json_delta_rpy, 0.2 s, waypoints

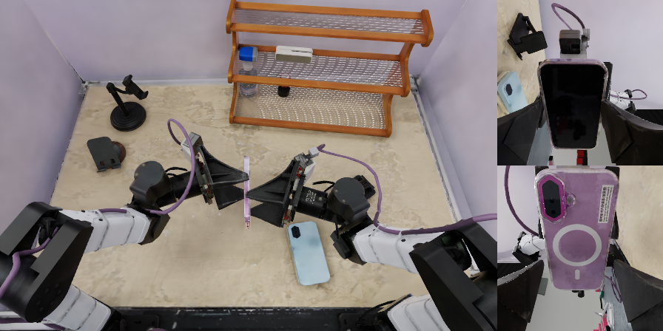R 243 -16 190, 33 94 -2, -1 -2 -100, 92. L 286 8 190, 33 -94 -1, 3 -1 100, 75. Camera -2 -17 802, 48 2 -88, 0 -100 -2

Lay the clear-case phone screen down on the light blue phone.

{"right": {"position": {"x": 12.9, "y": 5.3, "z": 0.9}, "rotation": {"roll": 0.0, "pitch": -0.5, "yaw": -1.6}, "grip": 1.00}, "left": {"position": {"x": -0.1, "y": 0.0, "z": 0.0}, "grip": 0.54}}
